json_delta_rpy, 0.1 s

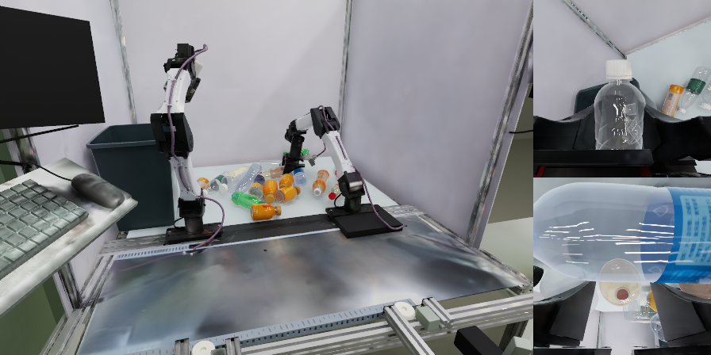R 462 -157 42, 3 17 -99, -99 17 0, 84. L 284 330 466, 92 19 -33, -2 -84 -53, 52. Camera -994 251 608, 91 -19 -37, -22 -98 -2

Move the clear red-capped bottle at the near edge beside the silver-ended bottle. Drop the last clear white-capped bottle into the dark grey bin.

{"right": {"position": {"x": -0.2, "y": 0.2, "z": 12.4}, "grip": 0.98}, "left": {"position": {"x": -3.1, "y": 13.4, "z": -1.8}, "rotation": {"roll": -0.2, "pitch": 0.2, "yaw": 2.0}, "grip": 0.14}}
